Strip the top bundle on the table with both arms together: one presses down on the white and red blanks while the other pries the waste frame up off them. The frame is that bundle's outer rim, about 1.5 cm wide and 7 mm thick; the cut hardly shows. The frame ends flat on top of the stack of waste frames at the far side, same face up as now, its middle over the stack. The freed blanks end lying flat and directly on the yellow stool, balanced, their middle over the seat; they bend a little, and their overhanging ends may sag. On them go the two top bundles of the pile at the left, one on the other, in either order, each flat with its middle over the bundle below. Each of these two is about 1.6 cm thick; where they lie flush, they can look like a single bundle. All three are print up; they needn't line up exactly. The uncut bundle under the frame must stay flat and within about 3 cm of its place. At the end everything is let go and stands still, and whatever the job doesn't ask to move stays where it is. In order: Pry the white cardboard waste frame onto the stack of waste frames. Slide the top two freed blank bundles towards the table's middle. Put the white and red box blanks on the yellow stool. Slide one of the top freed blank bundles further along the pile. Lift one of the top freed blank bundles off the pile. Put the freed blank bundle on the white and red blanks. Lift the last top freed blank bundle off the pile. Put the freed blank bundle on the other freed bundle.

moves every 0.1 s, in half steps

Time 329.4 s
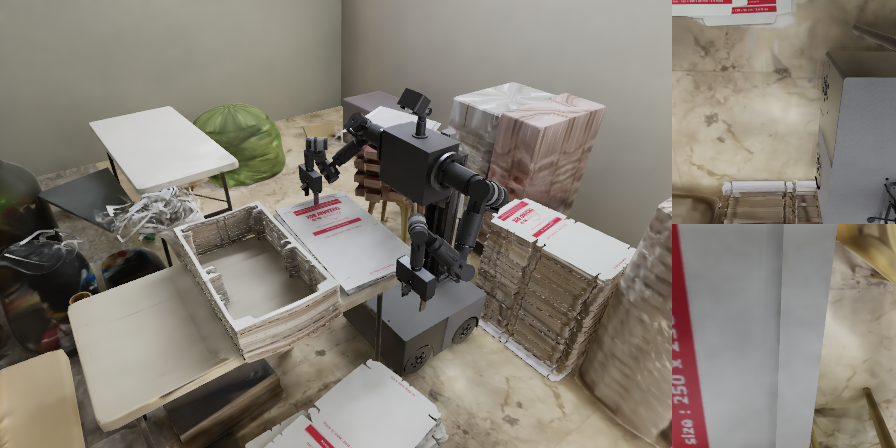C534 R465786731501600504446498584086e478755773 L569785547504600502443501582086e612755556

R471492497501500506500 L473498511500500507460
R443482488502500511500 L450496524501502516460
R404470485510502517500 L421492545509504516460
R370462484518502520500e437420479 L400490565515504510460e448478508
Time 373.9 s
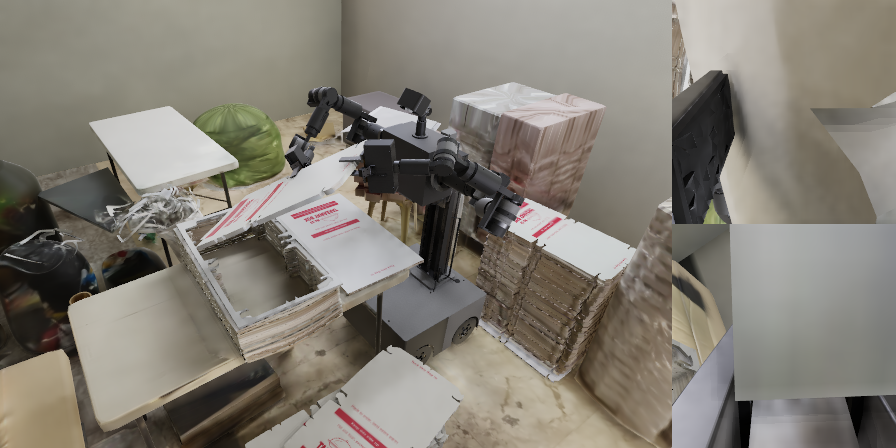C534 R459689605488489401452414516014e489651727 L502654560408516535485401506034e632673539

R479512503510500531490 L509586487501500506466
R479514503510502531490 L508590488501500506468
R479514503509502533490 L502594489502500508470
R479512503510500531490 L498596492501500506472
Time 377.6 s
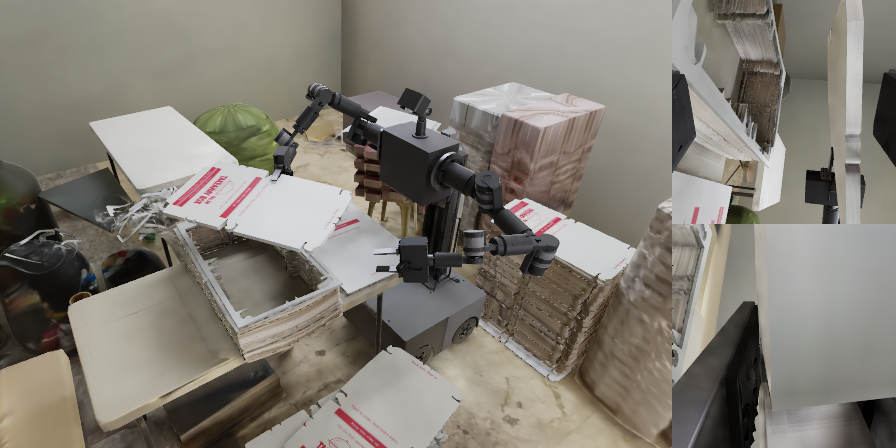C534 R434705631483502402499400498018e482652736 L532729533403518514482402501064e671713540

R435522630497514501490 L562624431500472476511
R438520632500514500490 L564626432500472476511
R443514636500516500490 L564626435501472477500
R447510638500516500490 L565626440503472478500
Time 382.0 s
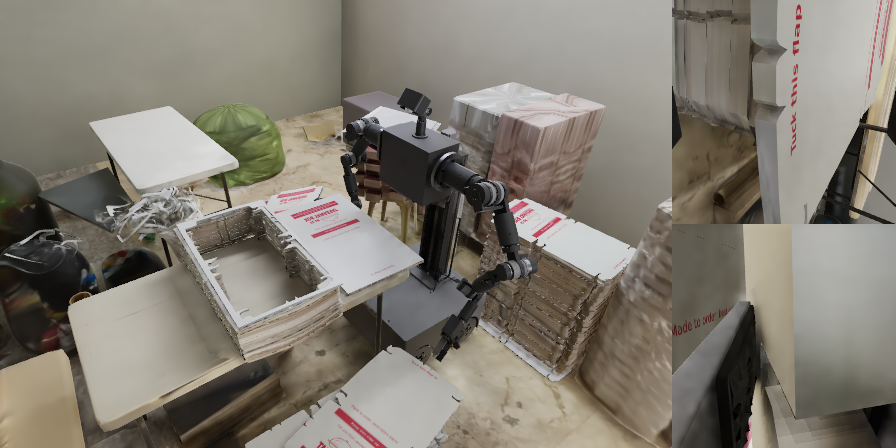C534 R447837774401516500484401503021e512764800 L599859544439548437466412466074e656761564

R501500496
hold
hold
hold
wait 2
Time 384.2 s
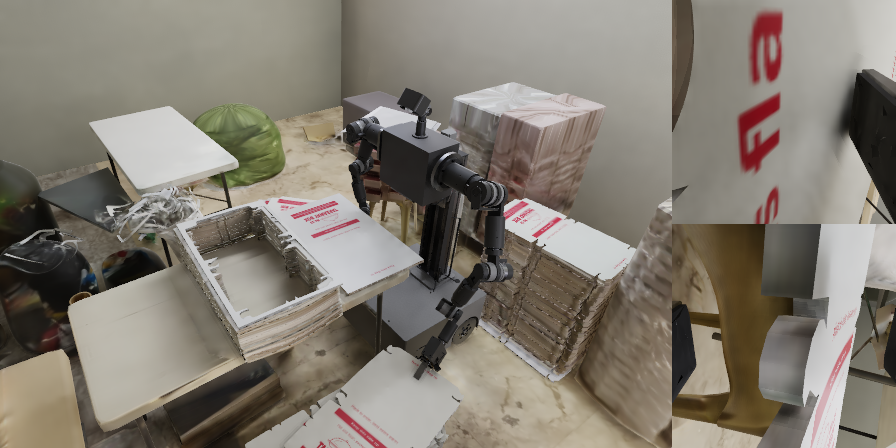C534 R464863773407536500464407498067e523771790 L578870525441548435467412465046e637768570

R534506499 L500500500500500500460
R513506499 L500502500500500500460
R504506501 L498486499
R504506501 L498472499
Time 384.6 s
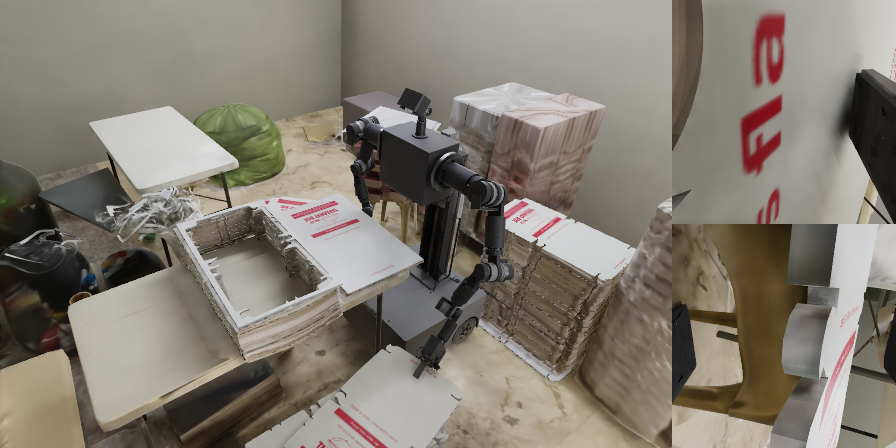C534 R468863774407537500463407498067e525771790 L577869526441548435467412464045e639766568

R504506501 L498446492498500503490
R503504499 L495426489
L488392475497502505460
L482358456493502507460
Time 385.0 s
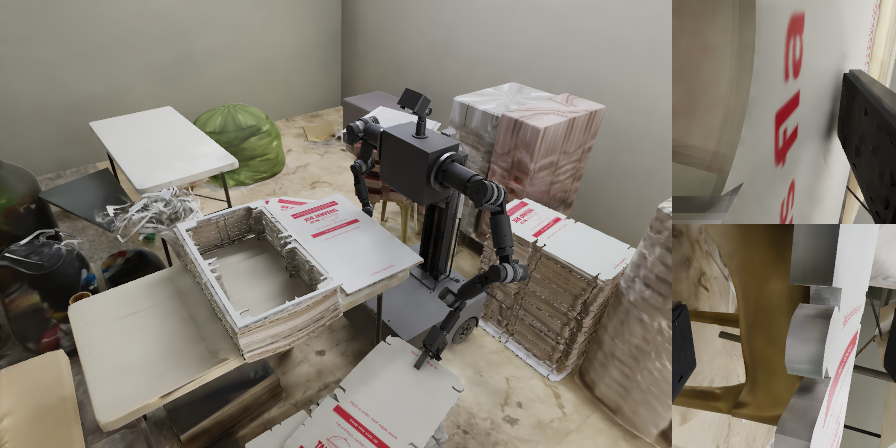C534 R468864774407537500463407499067e525771790 L575850523439546435468411467034e647755555

L475350437493502507464
L472356428494504505470e538400434
L466364416494506505474e533400445
L461370401494508505478
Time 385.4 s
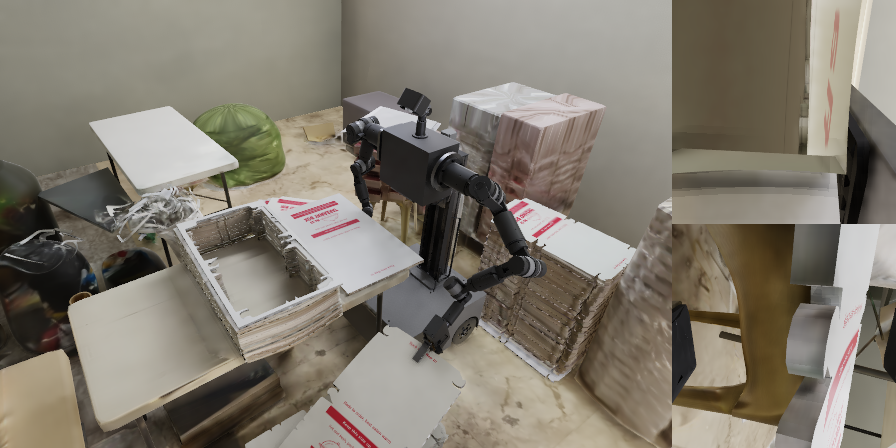C534 R468864774407537500463407499067e525771790 L569821508435541437470409471019e656735542

L457378393497508505481
L455384389497508505483
L458382391497510505485
L464376393495512504486
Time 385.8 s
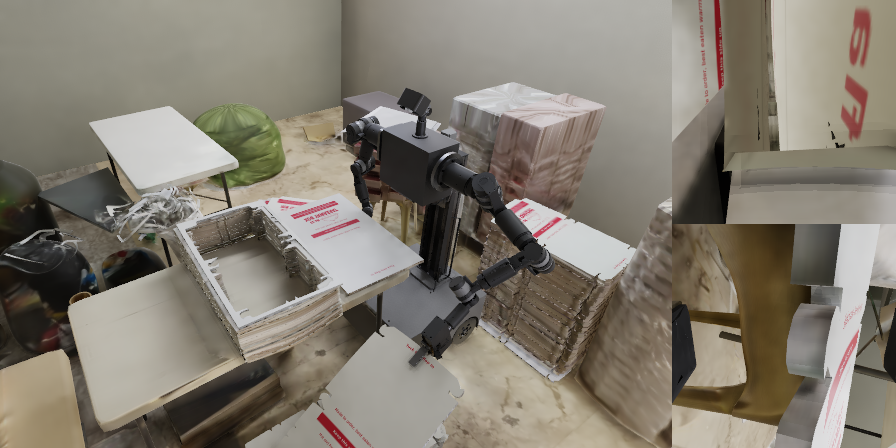C534 R468864774407537500463407500067e525771790 L560798486429540442469408474019e663720538

L471378405494510505484
L479390420495510507481
L489400434497510505479
L495404443495508504476
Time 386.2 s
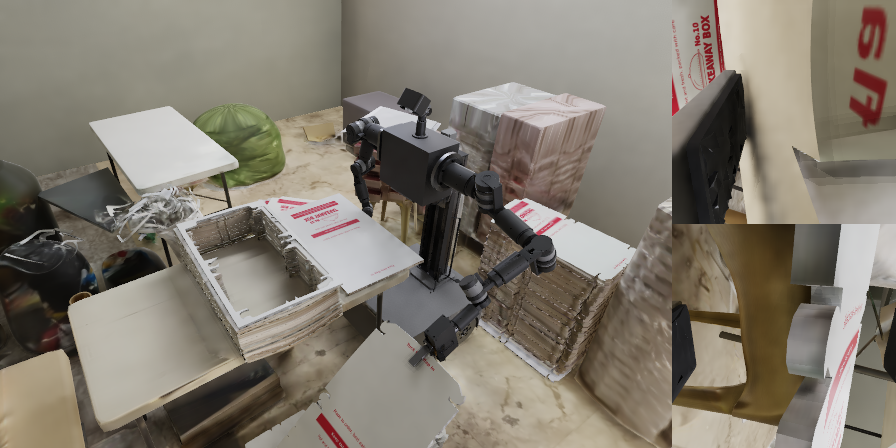C534 R468864774407537500463407500067e525771790 L557777471423538448469407478027e666713538

L501404450495508504475
L504402455495510504473
L507390458495510507470
L506382463495510507468
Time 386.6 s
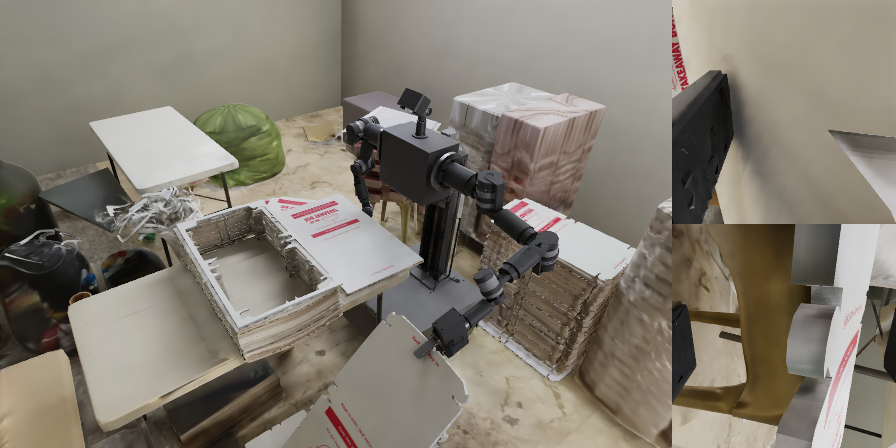C534 R468864774407537500463407500067e525771790 L558758462418536454469407482036e669709539

L495358468494510508465
L488334472492510509464
L482326480492508512463
L476326486492508512463
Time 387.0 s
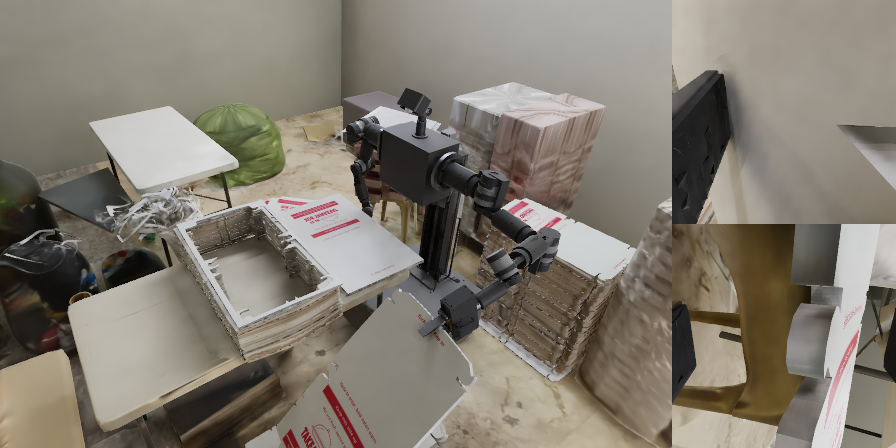C534 R468864774407537500463407500067e525771790 L556726457414530459472405488038e667705538

L473342494493506510490
L473358501495504511490
L480394501494504508490
L486424500495502507490
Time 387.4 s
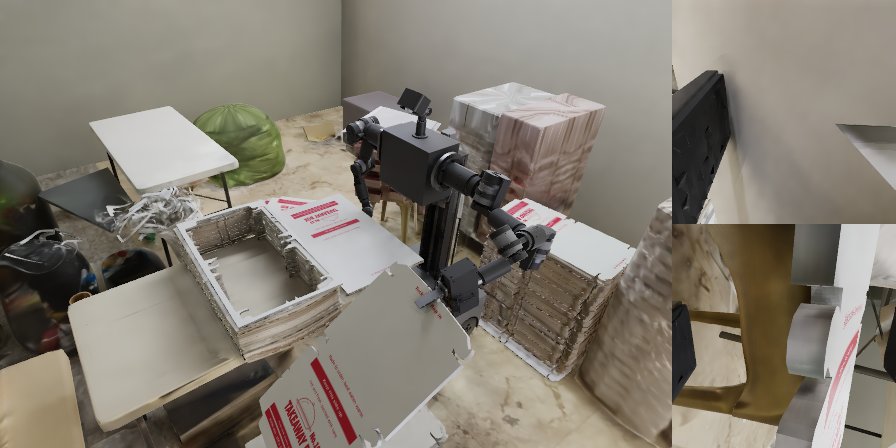C534 R468864774407537500463407500067e525771790 L551702457411525461477403490038e662700536

L491458499497500505490
L496480499
L500486500
L501486498
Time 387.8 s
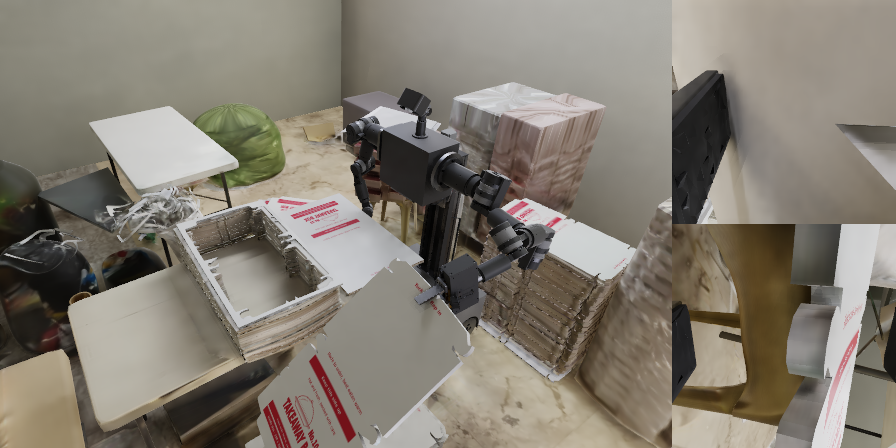C534 R468864774407537500463407500067e525771790 L551700457411525461477403490038e661700536

L499486497
L498486499
L499490497
L501494498
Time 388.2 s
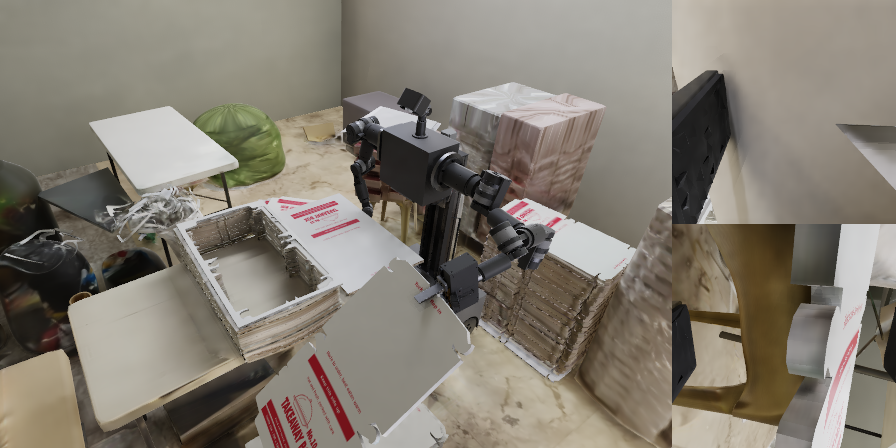C534 R468864774407537500463407500067e526771790 L550699457411524461478403491038e661699536

hold
hold
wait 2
R510478507499500504500 L497484501
R521454512 L497470501
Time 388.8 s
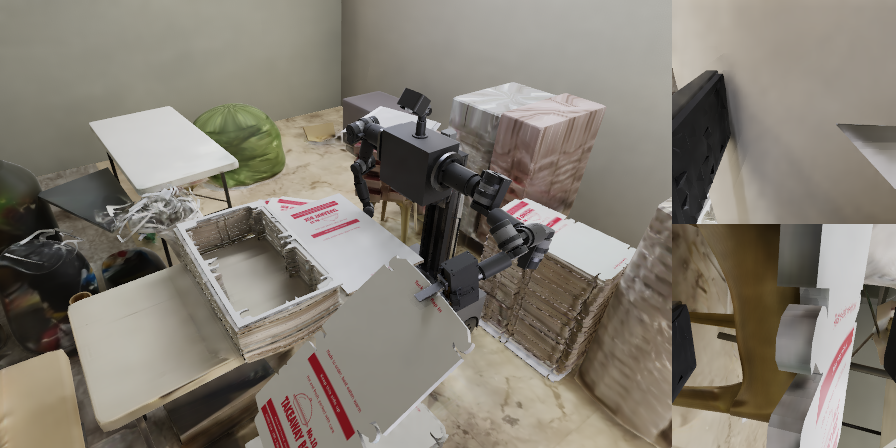C534 R470861773407536500464407501067e525770793 L550696457411524461478403491038e660698535

R520410535492500512500 L495448504498500503490
R512372557485500519500 L494434505
R497362571481500521500 L490416510499502502490
R480360579477500523500 L488402518
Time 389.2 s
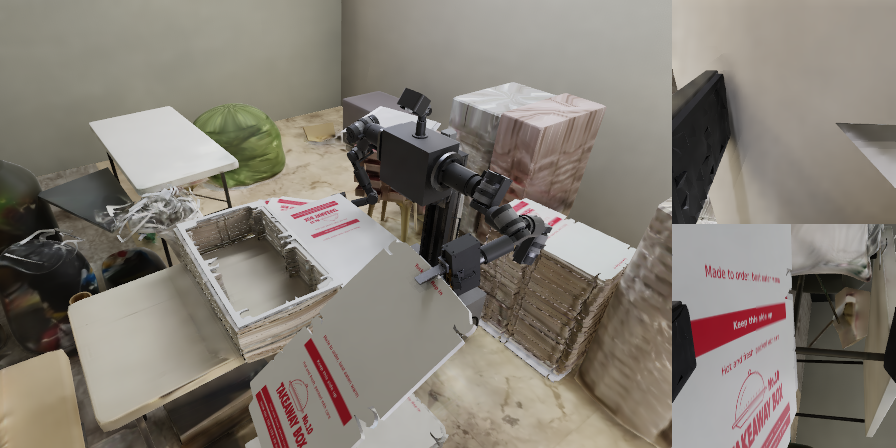C534 R471834785403523496477404513067e520759810 L549681458411522461479402492038e656693535

R468360575477498523500 L486398524498502503490
R461362575477496523500 L482398529
R450358565479490520500 L480402537499504502490
R443356551483486518500 L481404542
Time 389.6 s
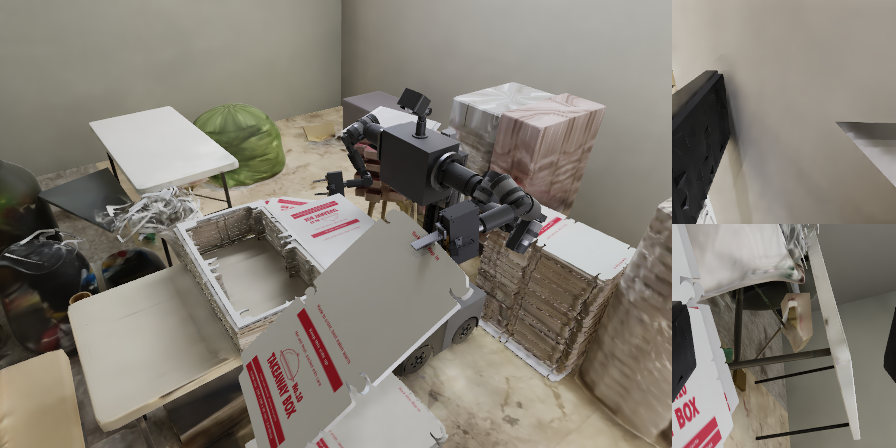C534 R462804800401506489491405530067e511739823 L545659465409520463481402493038e649683536

R433356534490482515500 L477406547499504502490
R426356522495478511500 L477408552
R422358507500476507500 L473418561500506500490e477440523
R417360497505474506500 L467428569500510500490e476442525
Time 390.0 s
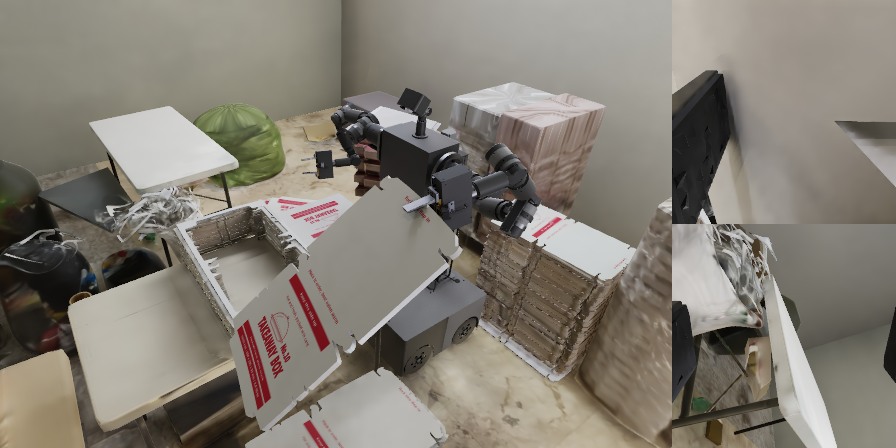C534 R446773804404498472493406532067e497712827 L539641477408520466481402495038e643671540

R414364485508470506500 L462442581500514500490
R413366475511470505500 L459454588500516500490
R420368450510466507500 L458470590501518498490
R429374430508464506500 L454480592501520498490
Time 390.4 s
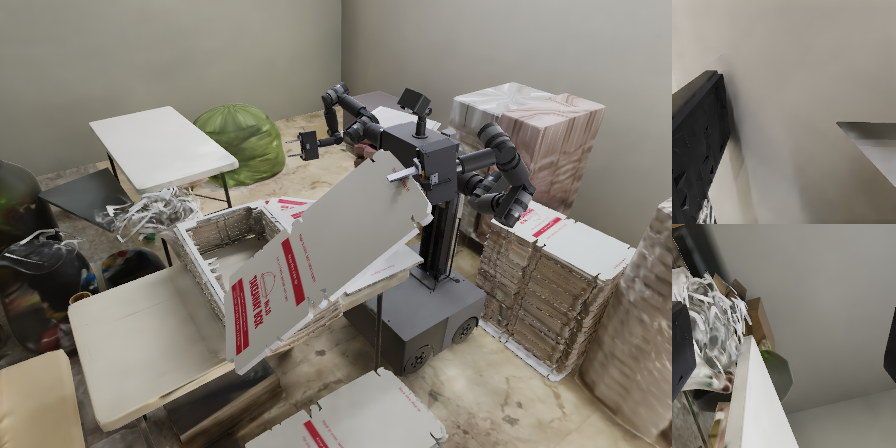C534 R428744796414497450489404525067e487682818 L530632496404520479480402496038e639664543

R443382406505462506500 L453490594500522500490
R457392386504460505500 L453496594498522499490
R472406372502460504500e505422447 L454500592501522498490
R484418361499460504500e507438451 L454504592499524497490
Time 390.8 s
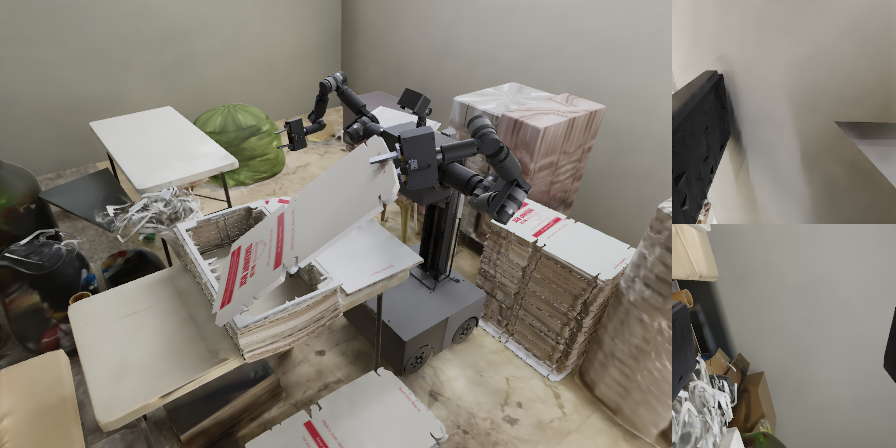C534 R420722770432495426485403519067e485663805 L520631518402521496479402500038e635663544

R494428353496462502500 L454510592501524498490
R504440350496464502500 L453514594501524498490
R510450347497464501500 L453516594500524500490
R516456346496466499500 L452518591498524499490
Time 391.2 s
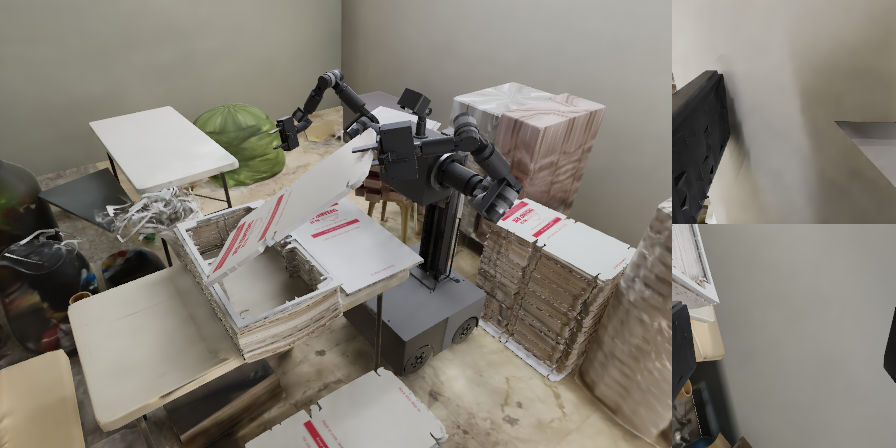C534 R421709737455492411481404518067e484655794 L509633539404522515479402504038e629663545

R522460343494466498500 L456518586499522497490e469494510
R527464344493466495500 L456520586501522498490
R535468347492468494500 L463518572501518498490
R540470346490470493500 L470514557500516500490
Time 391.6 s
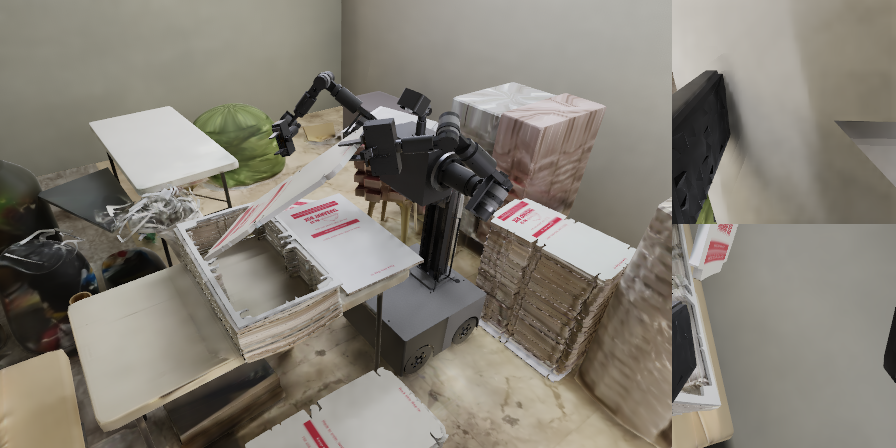C534 R428701702478487403473406519067e479652779 L501637557407523530478403508038e622662547

R548472349490472490500 L478510539497512501490
R554472350490472490500 L484510528500508500490
R562478353489474488500 L492506512
R571478357489474485500
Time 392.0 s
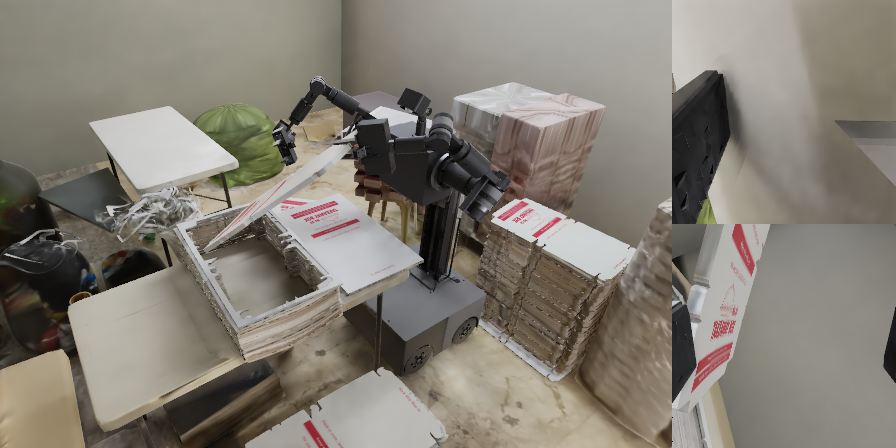C534 R440694670497480402461410520067e475653760 L498639562409523535479403509038e618663548

R580480361487476484500
R588484364485480483500
R592490376485482480500
R594494387486484478500
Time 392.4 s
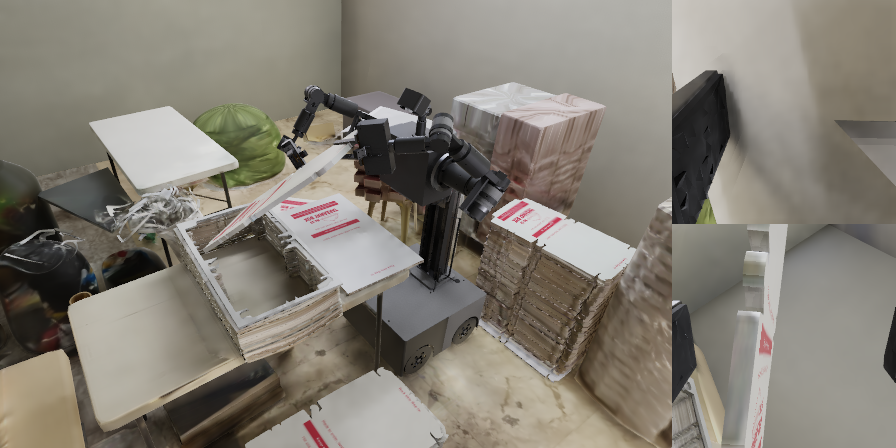C534 R459691642507469405445419522067e475657743 L498639562409523535479403509038e618663547

R576496417490488483500
R553500447492492490500
R524500475496496495500
R506500495
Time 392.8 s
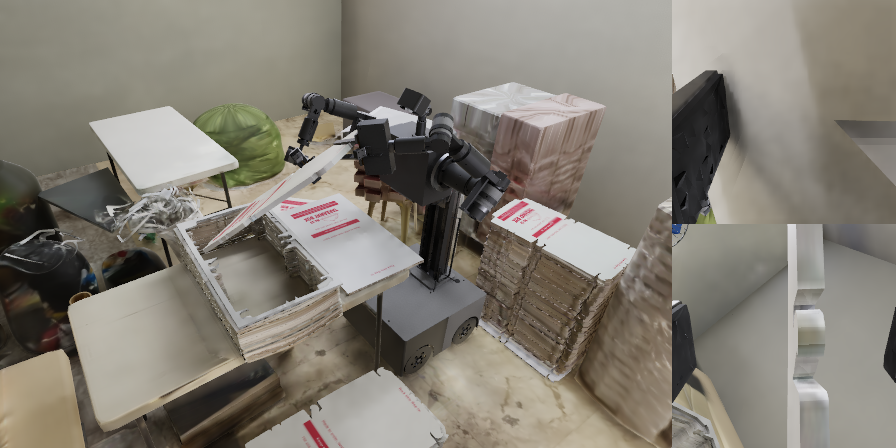C534 R468691632510464407439424523067e476660734 L498639562409523534479403509038e618663547

hold
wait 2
R497494486508510498500
R494486474515518496500
R492480463516520494500
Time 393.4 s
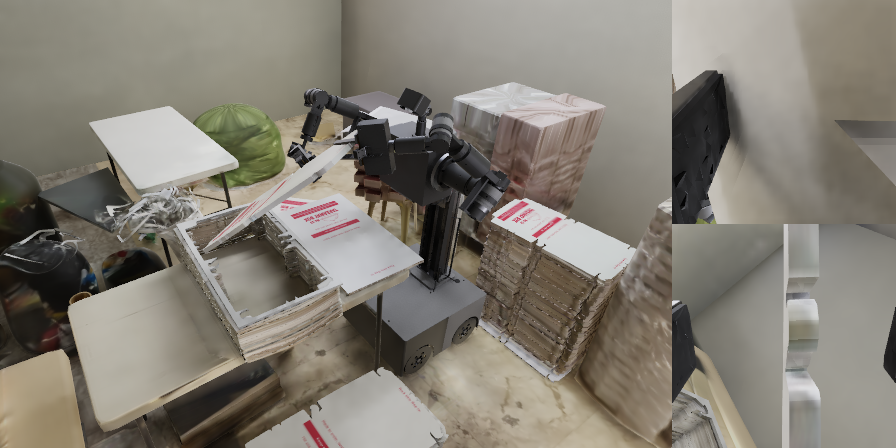C534 R466690628500471404439424523067e480655735 L498639562409523534479403509038e618663547

R490478454518522495500
R490478444516520494500
R488478436513516495500
R489480434508512496500
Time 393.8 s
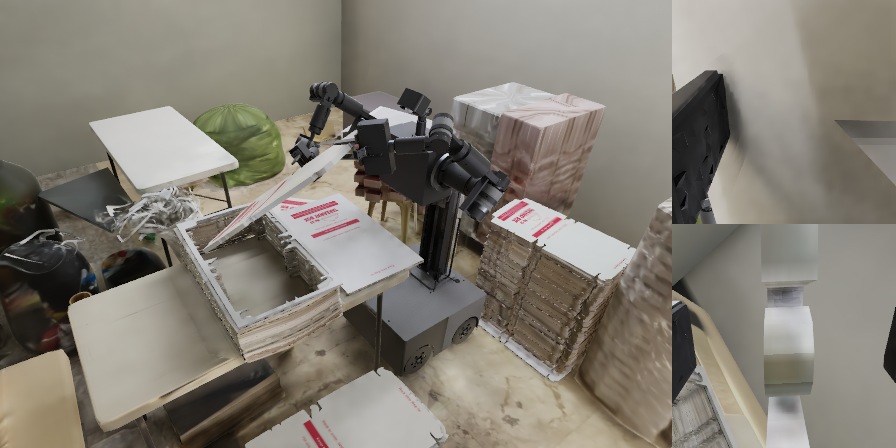C534 R464685616486482403439424523067e489647732 L498639562409523534479403509038e618663547

R491486438505508496500
R493492449
R494494462
R498498482503500499460
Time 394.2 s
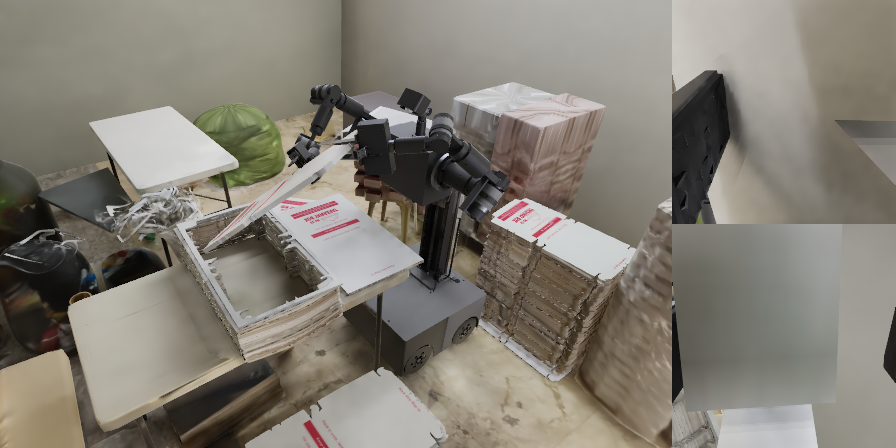C534 R462683606483484403439425524055e492648728 L498639562409523534479403509039e618663547

R501500496500500500460
R500498500500500500460
R500500500500500500469
R500498500498500499486
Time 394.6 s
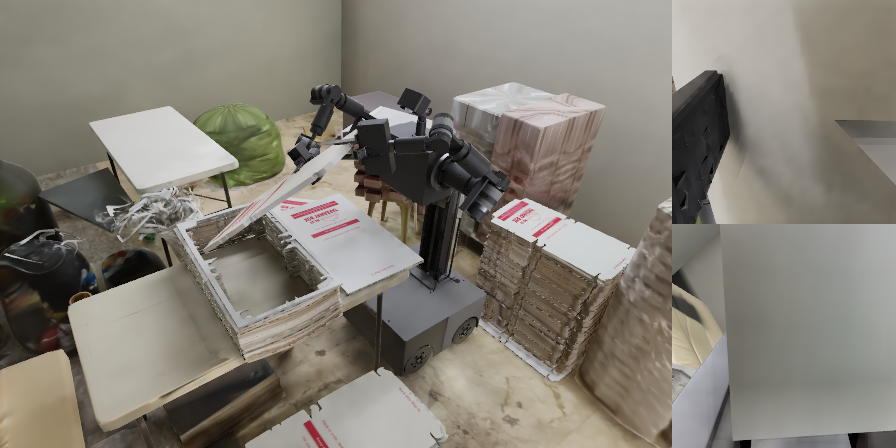C534 R463683605483484403439424523015e493648727 L498639562409523534479403508039e619664547

R500500500500500500486
R500500500500500500486
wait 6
R494504501503500507490 L507518497
R490508500505500513490 L512536493501500503490
R487510501508500517490 L514552490502500504490
R484510501509502523490 L515560489503500507490
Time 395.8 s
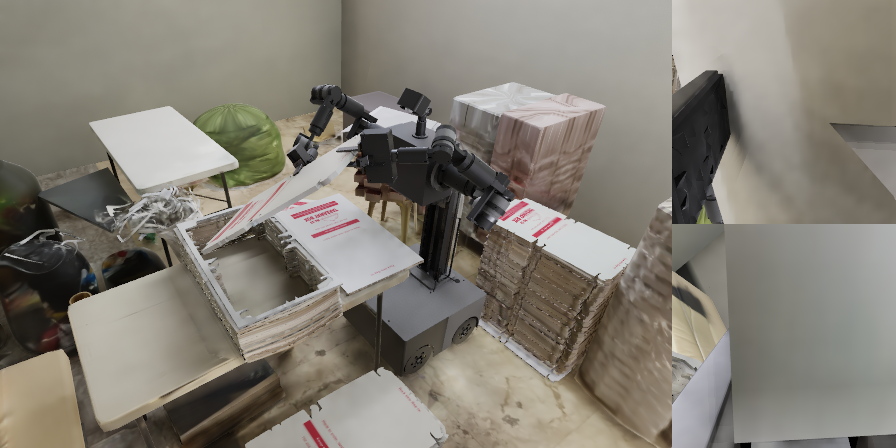C534 R462686605485488402444419519015e493649726 L500646561408519535483402507038e625670542

R482512502508502527490 L513572487503500507490
R479512503509500530490 L512580486504498505490
R479514503510500531490 L509588487504498505465
R479514503510500531490 L507592486503500507468
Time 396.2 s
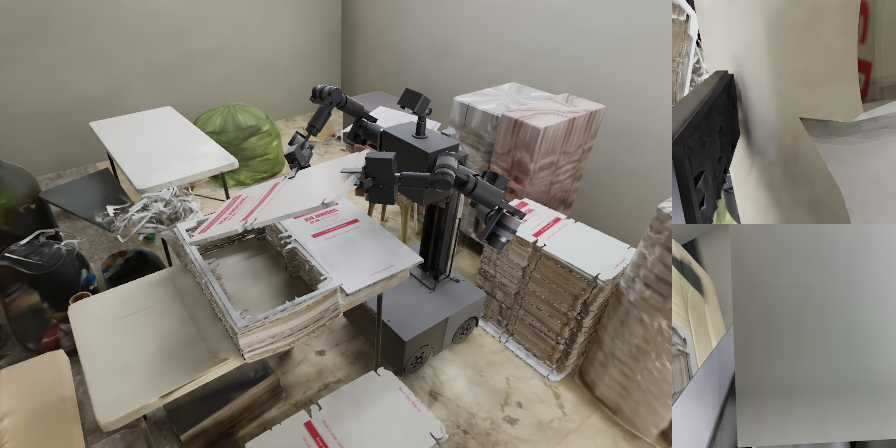C534 R457690606487492401461409512014e493650725 L503662559407512535489401504030e634683535

R478512504510500531490 L502594489501500506470
R478512504510502531490 L498596492502500504472
R479512503510500531490 L493596495503500507474
R480510501509500530490 L491594496503500507476
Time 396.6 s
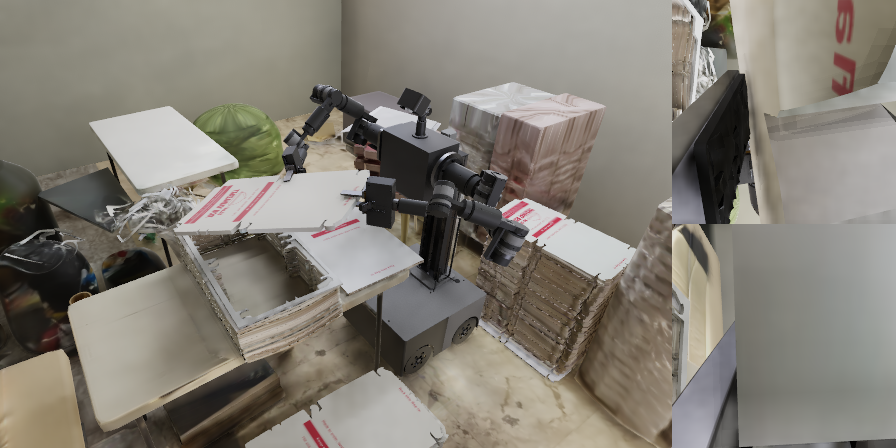C534 R452694607488498401480402504014e494651723 L502680558407505536495400502023e638696533

R483510503507500529490 L488590499502500504477
R484508501506500526490 L486582503502500504479
R487506501506500523490 L486572503502500501480
R490504500505500521490 L488562504502500501482
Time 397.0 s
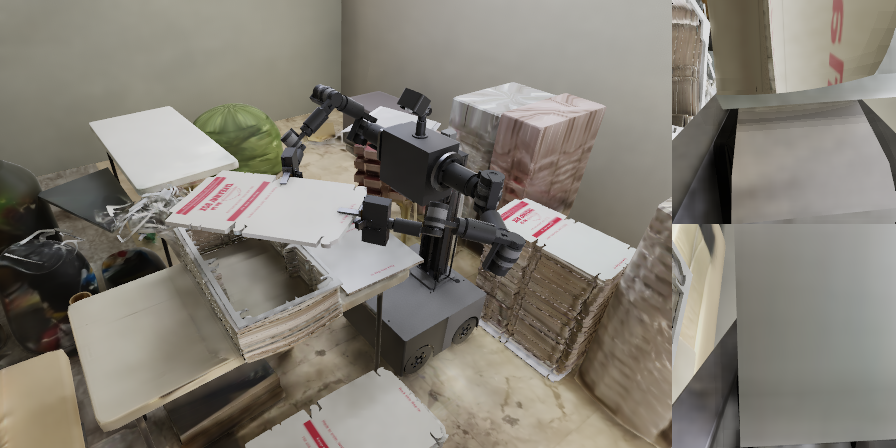C534 R448697607488502401496400499014e494652722 L500695558406501535499400500017e638707532

R496498499502498511490 L494540505502502501540
R501494498500498507490 L498524506499502497540
R503494499 L499520504502502497531
R503490499499500504485 L501524506501502498508
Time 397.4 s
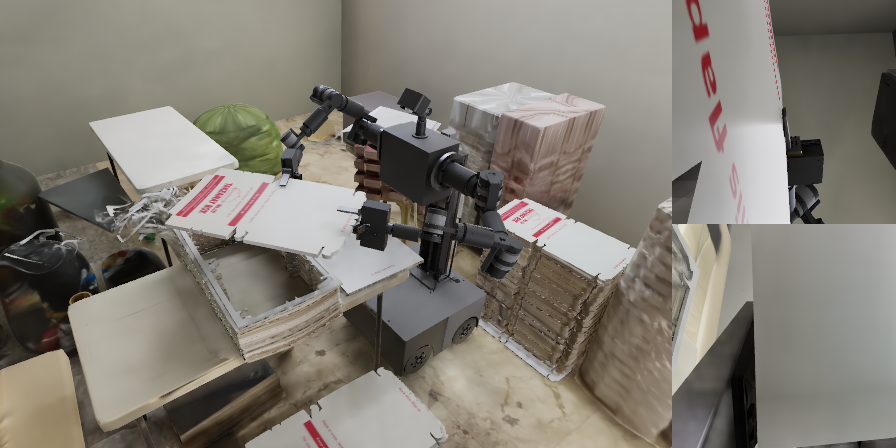C534 R448699607488504401498400497016e494653721 L499698556406499534502400502063e638710533

R501488498498500503485 L514528500
R501488498498500503485 L528528495
R501494498 L551524486
L572520479
